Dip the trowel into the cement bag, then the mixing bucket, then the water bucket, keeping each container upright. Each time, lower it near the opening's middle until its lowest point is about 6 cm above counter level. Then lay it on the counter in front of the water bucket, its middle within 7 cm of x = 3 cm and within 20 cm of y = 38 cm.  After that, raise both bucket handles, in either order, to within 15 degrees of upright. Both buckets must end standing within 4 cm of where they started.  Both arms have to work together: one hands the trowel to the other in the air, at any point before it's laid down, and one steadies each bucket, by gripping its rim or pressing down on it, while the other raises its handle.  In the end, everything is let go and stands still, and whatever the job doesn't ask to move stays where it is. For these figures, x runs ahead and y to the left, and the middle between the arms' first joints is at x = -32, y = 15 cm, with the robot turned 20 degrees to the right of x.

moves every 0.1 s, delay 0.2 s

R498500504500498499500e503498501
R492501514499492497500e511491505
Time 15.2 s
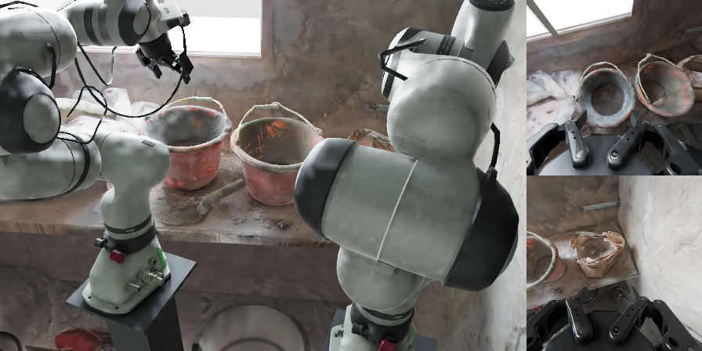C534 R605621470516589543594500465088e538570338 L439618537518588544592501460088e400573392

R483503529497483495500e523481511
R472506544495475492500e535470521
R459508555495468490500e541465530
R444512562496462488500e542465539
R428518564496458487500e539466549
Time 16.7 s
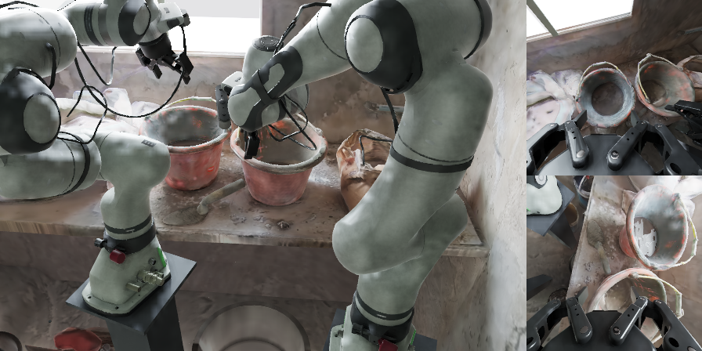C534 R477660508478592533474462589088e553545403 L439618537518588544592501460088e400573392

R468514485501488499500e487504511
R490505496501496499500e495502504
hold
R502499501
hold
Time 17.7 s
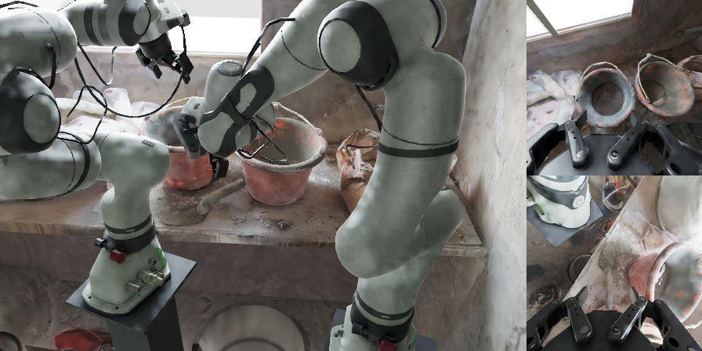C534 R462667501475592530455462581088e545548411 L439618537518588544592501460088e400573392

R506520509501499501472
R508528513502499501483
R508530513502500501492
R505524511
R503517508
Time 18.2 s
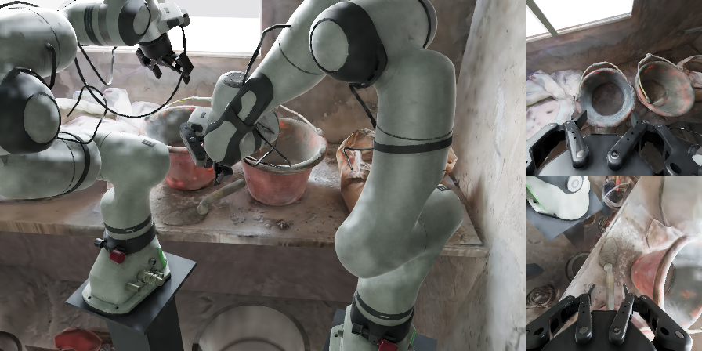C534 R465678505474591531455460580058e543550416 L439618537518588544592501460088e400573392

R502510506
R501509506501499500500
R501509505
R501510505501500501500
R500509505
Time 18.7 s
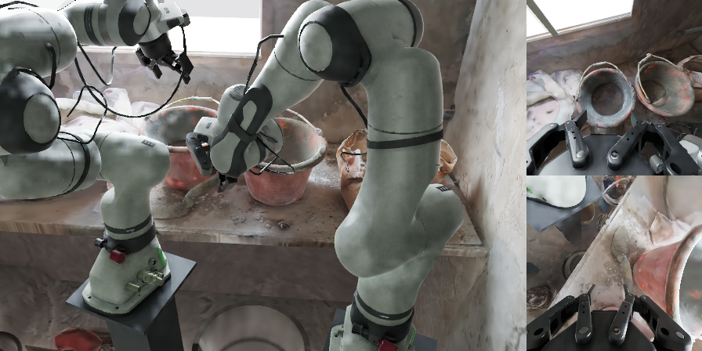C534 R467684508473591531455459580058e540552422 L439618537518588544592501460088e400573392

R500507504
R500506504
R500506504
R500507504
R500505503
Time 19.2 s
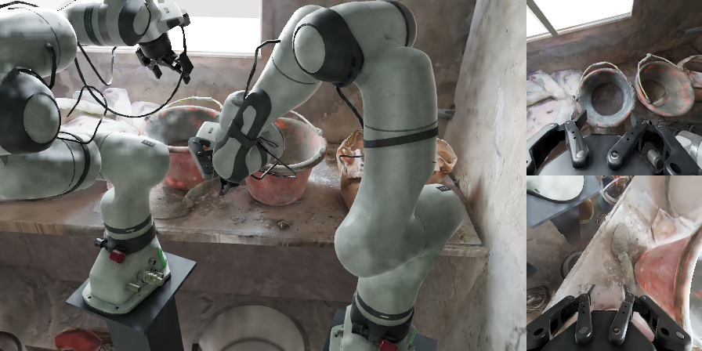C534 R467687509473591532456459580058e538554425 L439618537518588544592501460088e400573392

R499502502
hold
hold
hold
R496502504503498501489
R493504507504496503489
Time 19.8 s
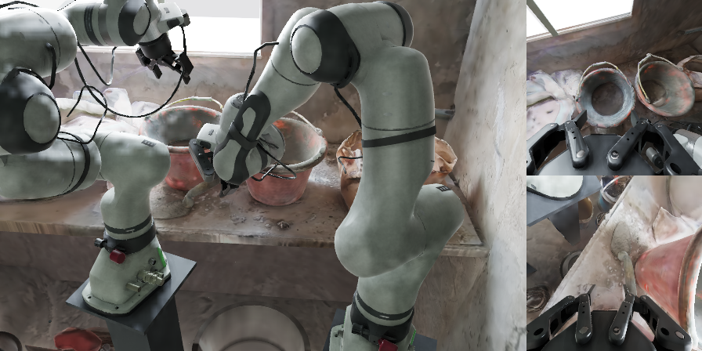C534 R467689510473591532456459580058e537556427 L439618537518588544592501460088e400573392

R486510513507493506491
R480513519510490509500
R476516521511490510500
R476517519510490509500
R486508513506494505500
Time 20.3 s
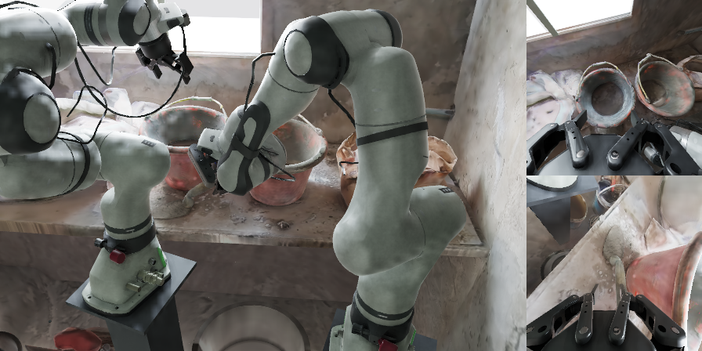C534 R459693516458582540451443566046e535561435 L439618537518588544592501460088e400573392

R488508511503496504500
R488508509503496503500
R488510510503497503500
R491511508
R492506507
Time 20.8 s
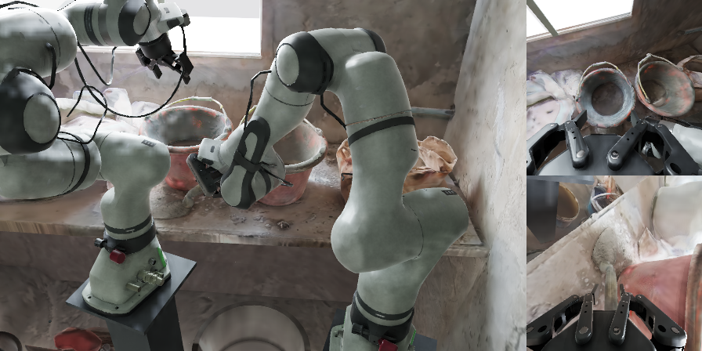C534 R452699522449575542451434557046e532571446 L439618537518588544592501460088e400573392

R493507506501500500500
R495508505
R497506504
R497504504e502506506
R497505504e501506506
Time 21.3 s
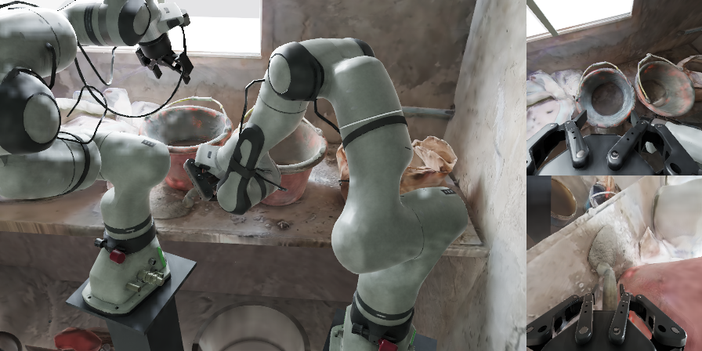C534 R449702524448574542451434556046e529576450 L439618537518588544592501460088e400573392

R495506503
R496504503
R499501503500500501460
R500500501500500501460
R500500500500500501460
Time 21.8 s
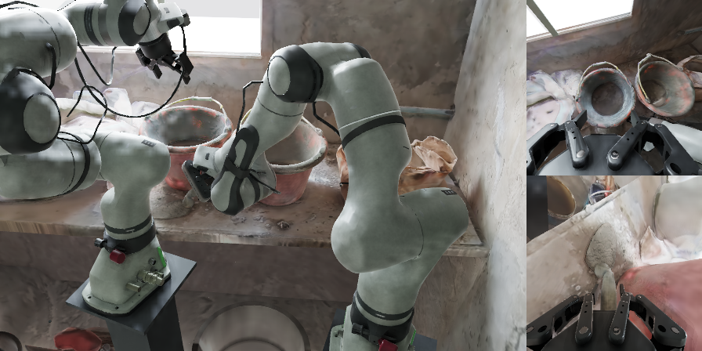C534 R448704526448574543451433556043e529578451 L439618537518588544592501460088e400573392

R499501499500500500466
R499501499500500500476
R499501500499500500477
R500501500499500500477
R500501500500500500477
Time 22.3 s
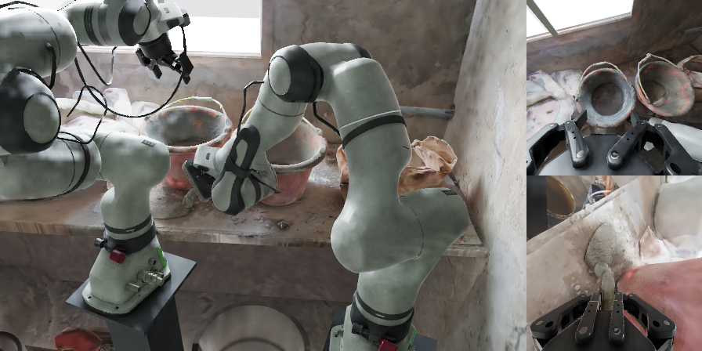C534 R448704526448574543451433556023e530578451 L439618537518588544592501460088e400573392

hold
hold
R500496496
R500492492
R499478482
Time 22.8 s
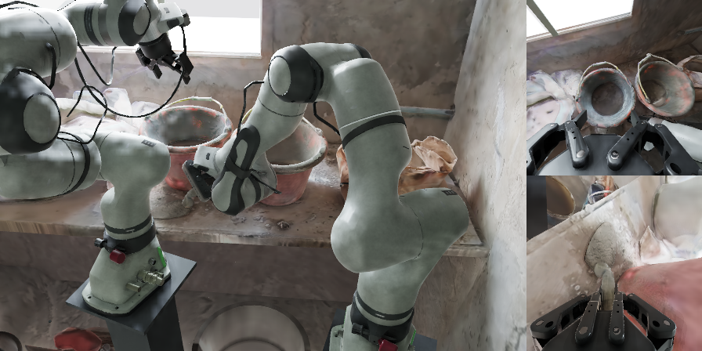C534 R448704526448574543451433556023e530576450 L439618537518588544592501460088e400573392

R500465477
R501451479501501498490
R502447482500502496490
R502441493501503495490
R502439498501504495490
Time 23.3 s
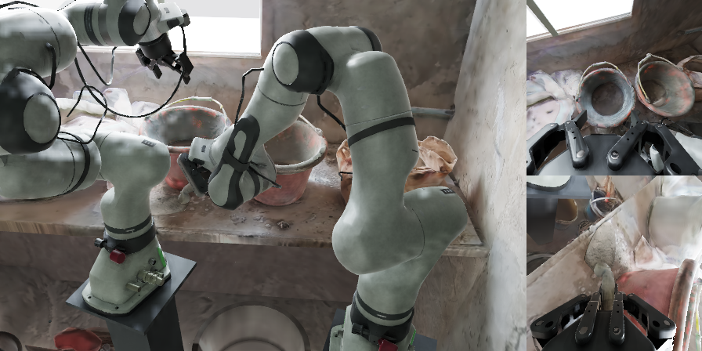C534 R447687516450575543449435556023e532565437 L439618537518588544592501460088e400573392

R506443502501504495490
R506446501501503495490
R511453502501503495490
R514457504501504495490
R520465506501504494490
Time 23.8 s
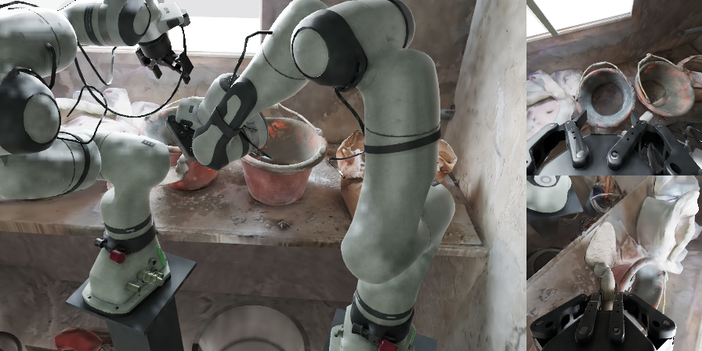C534 R449660515460579546446439558023e539551416 L439618537518588544592501460088e400573392

R523468506501503494490
R527476505501503495490
R529480505501503496490
R533486506501503495490
R534488506501503495490
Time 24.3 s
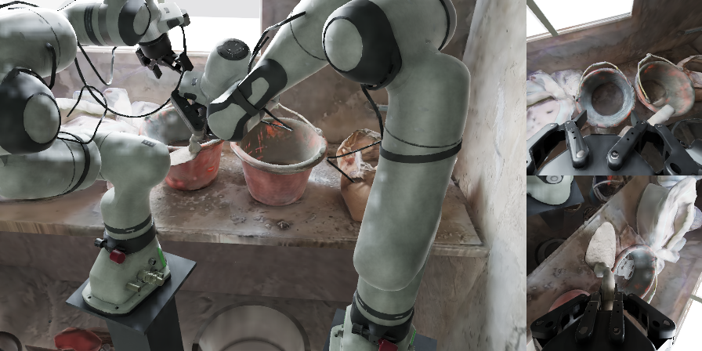C534 R462647518471582549443444561023e550546408 L439618537518588544592501460088e400573392

R534488505502503496490
R534488505502503496490
R535488506501503496490
R534487506501503495490
R534487506501503495490
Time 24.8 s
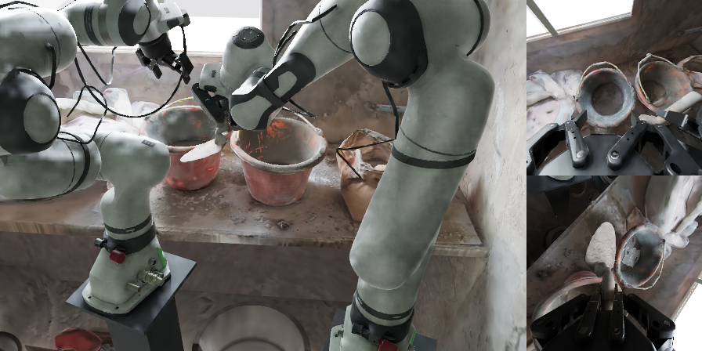C534 R479642521482584551442449563023e558545404 L439618537518588544592501460088e400573392

R535488505501503495490
R534488505501503496490
R534488505502502496490
R535488505502502495490
R535488505501503495490
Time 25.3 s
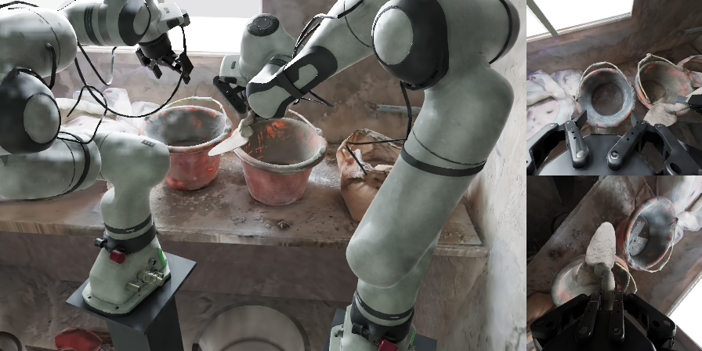C534 R497638524492585553440454565023e565545400 L439618537518588544592501460088e400573392

R534488506501503495490
R534488506501502495490
R535489506501502495490
R535489505501503495490
R534489505502503495490
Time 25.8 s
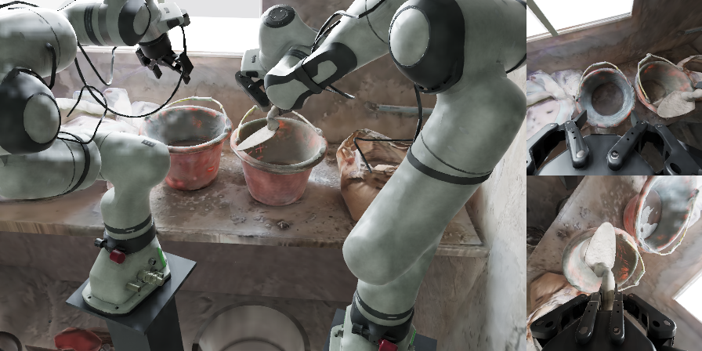C534 R515633527503584554439459568023e570545395 L439618537518588544592501460088e400573392

R535490505502503495490
R535491504501502495490
R535492503501502495490
R535492503501503495490
R535492502502503495490
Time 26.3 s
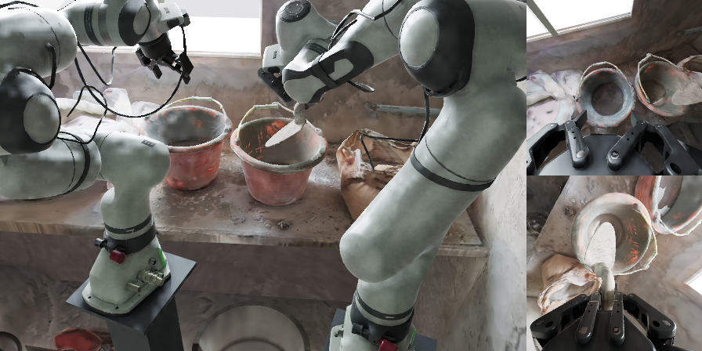C534 R533630530514583554439464571023e573545392 L439618537518588544592501460088e400573392

R535493502502502495490
R536494502502502495490
R537494502501503495490
R535493503501503495490
R534493503501502495490
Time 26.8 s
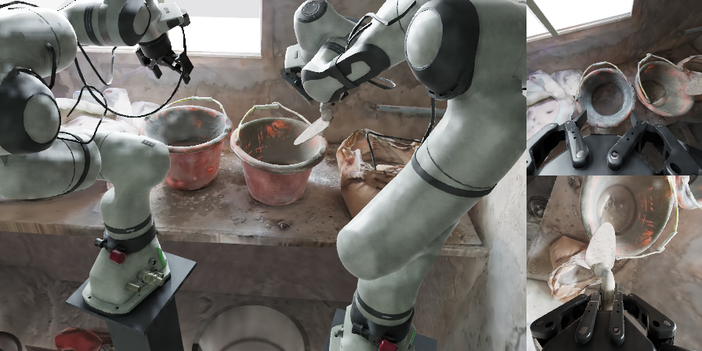C534 R552628531526580554440469574023e574545389 L439618537518588544592501460088e400573392

R536494503501502494490
R537494502502503494490
R535493502502503495490
R534494503502503495490
R535494503501502495490
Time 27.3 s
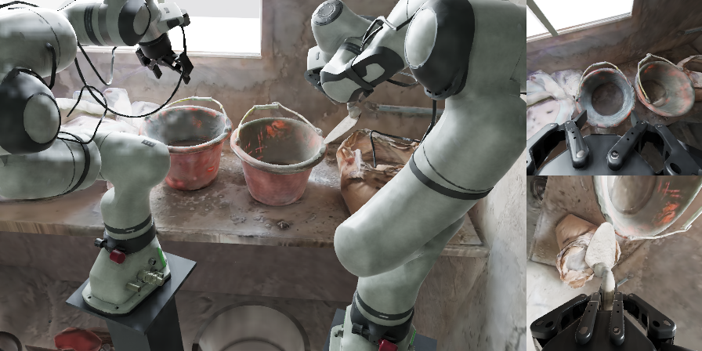C534 R570626533536576554441474577023e574545388 L439618537518588544592501460088e400573392

R536493504501502494490
R536493504501502495490
R535494504502503495490
R532495504502502495490
R520495504502501496490
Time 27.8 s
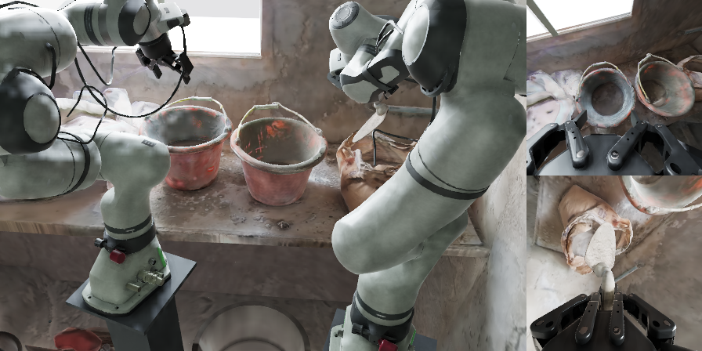C534 R588625534546572552443479579023e574545388 L439618537518588544592501460088e400573392

R516495503501501498490
R516495502501501498490
R519496502501501497490
R514496502501501498490
R508497502
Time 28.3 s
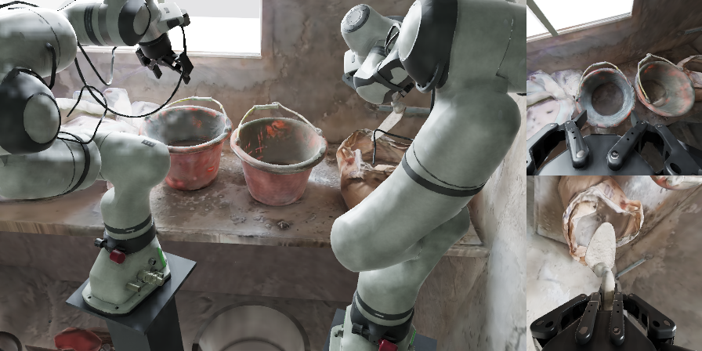C534 R598624535552568552443482581023e573545389 L439618537518588544592501460088e400573392

R507496502501501499490
R508497501
R509496501501500498490
R509495502
R507496502
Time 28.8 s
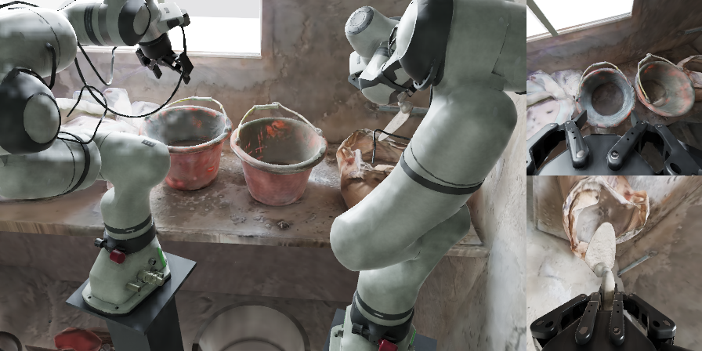C534 R602623535554567551444483581023e572545390 L439618537518588544592501460088e400573392

R505497502501501499490
R504497501
R502497501e504501499
R501496501
R501496500
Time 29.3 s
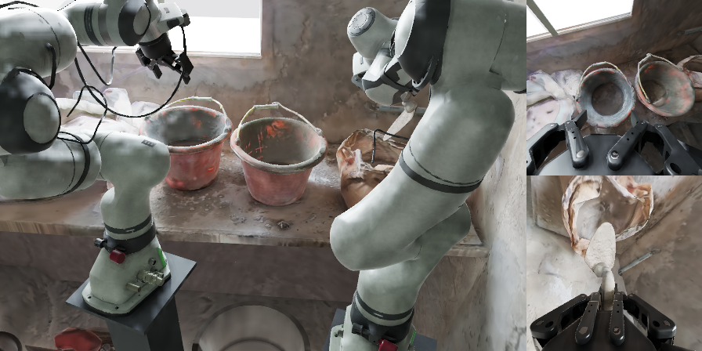C534 R604623536555566551445484582023e573545390 L439618537518588544592501460088e400573392

R501497499
R501497499
R501498499
hold
hold
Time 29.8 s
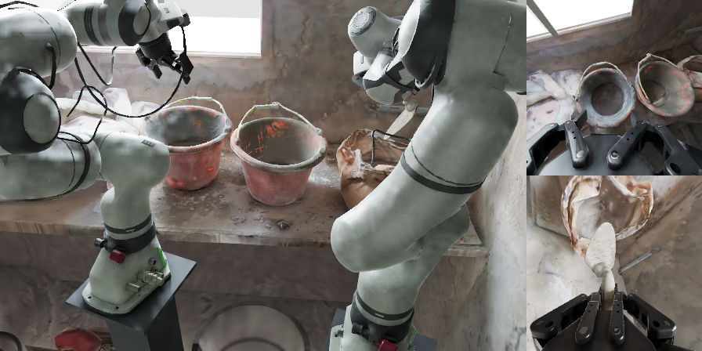C534 R604623536555566551445483582023e573545390 L439618537518588544592501460088e400573392

hold
R500505500
R500510500
R500522501
R500529502
R500535502
R500535502
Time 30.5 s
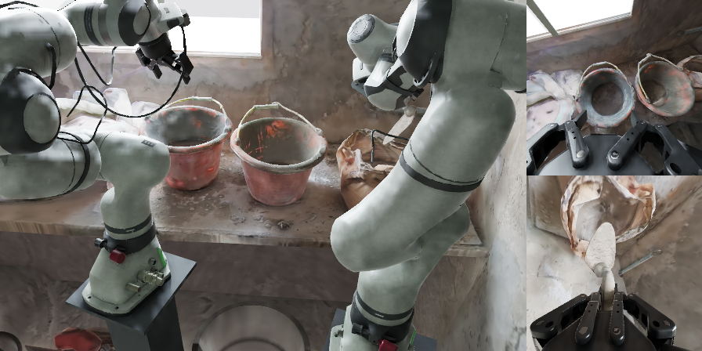C534 R604630535555566551445483582023e572545393 L439618537518588544592501460088e400573392

R501534502
R501535501501500499490
R501534501
R500535501
R501532502
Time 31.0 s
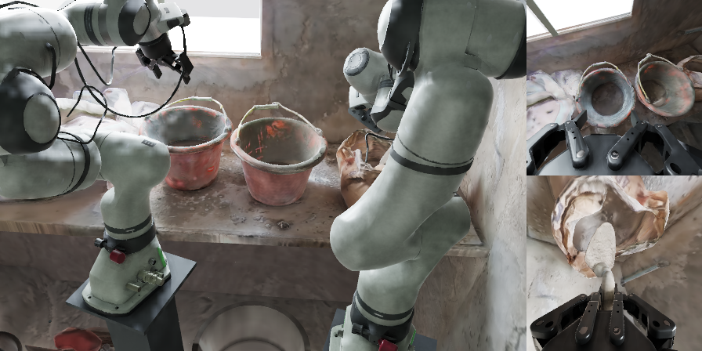C534 R604649535556565551445483582023e568545404 L439618537518588544592501460088e400573392

R501530503
R501520503
R501512502
R501502502
hold
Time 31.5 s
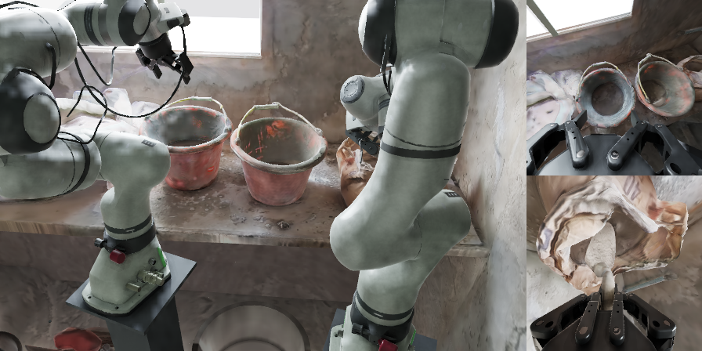C534 R604662535556565551445483582023e565547413 L439618537518588544592501460088e400573392

R501490501
R501480501
R501468500
R500465498
R499465498
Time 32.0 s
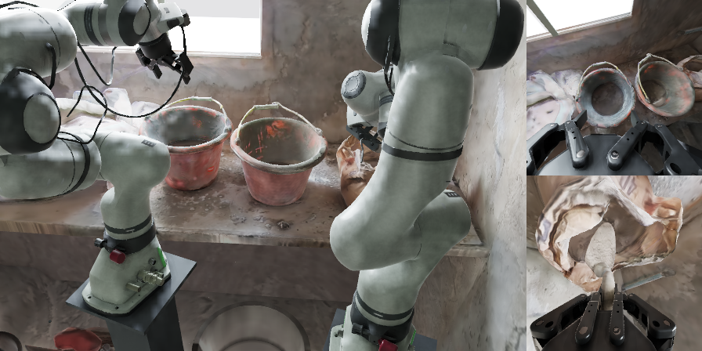C534 R604654536556565552444482581023e566546410 L439618537518588544592501460088e400573392

R499479499
R500479499
R499474499
R499460500
R500475499
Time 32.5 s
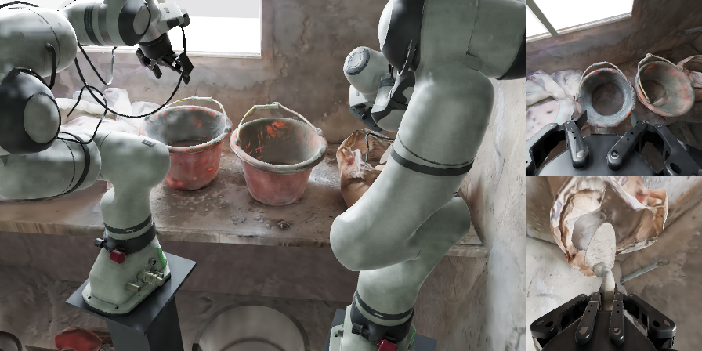C534 R604640536556565552445482581023e570545400 L439618537518588544592501460088e400573392

R496481500
R490476502499499500490
R491474502
R487484501499498501490
R480493504499497502490
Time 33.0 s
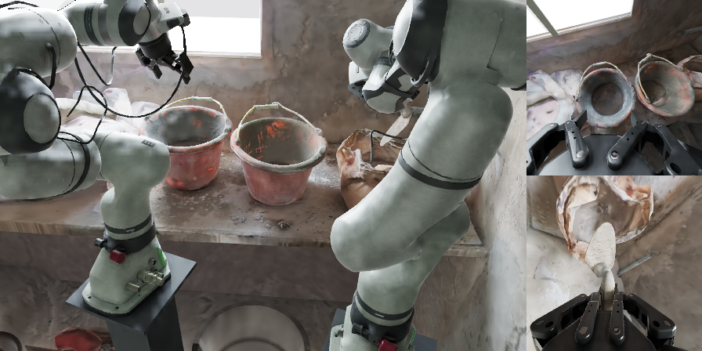C534 R601624536555565553444482581023e572545392 L439618537518588544592501460088e400573392

R468494507499496503490
R467497506499496502490
R466504505499496502490
R466504506499496502490
R466503507499496502490
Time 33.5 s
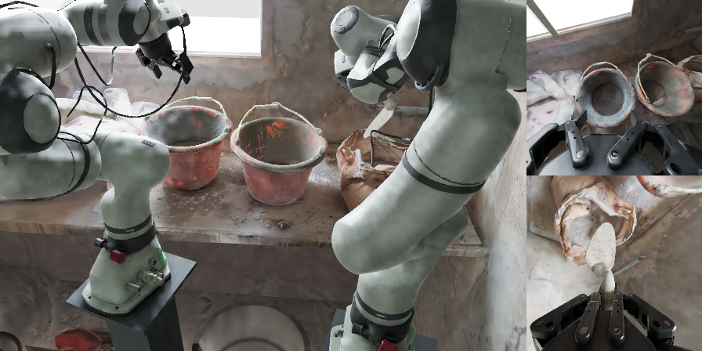C534 R587623539549567556439481577023e572545391 L439618537518588544592501460088e400573392

R466502508499496502490
R466502508499496503490
R466503508499496503490
R466503508499496502490
R466503508499496502490
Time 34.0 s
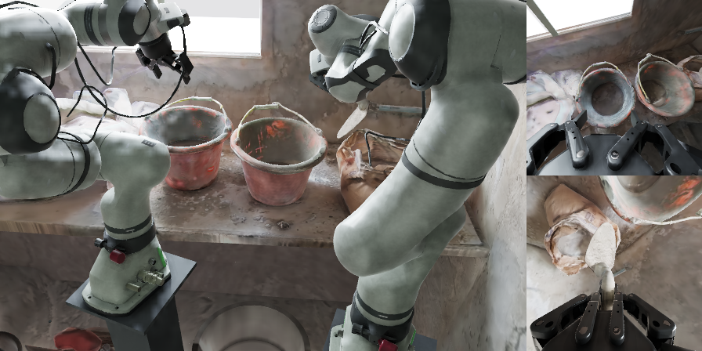C534 R569624542541570558434479572023e570545394 L439618537518588544592501460088e400573392

R465503508499496503490
R466502508499496503490
R466503507499496502490
R465503508499496502490
R465503508499496503490 L506498501500499501476
